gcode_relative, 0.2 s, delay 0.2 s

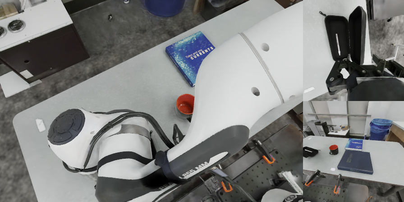R 370 419 138, -26 6 -96, -93 24 26, 81. Camera 314 316 768, 33 -20 -92, -52 -85 0

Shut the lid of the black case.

G91 G1 X5.2 Y-4.5 Z-19.3 A0.0 B-0.2 C0.7 S81.6
